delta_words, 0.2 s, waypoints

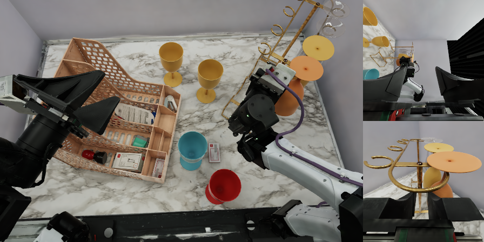R 250 538 360, 62 -4 78, 79 0 -62, 26. L -142 352 215, 46 -5 88, -2 -100 -5, 87. Camera 797, -1 92 40, 100 1 0

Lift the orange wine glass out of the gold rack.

R left 23 up 9 near 25 tipaway 2 ccw 7 tipleft 1 close 1 L open 1
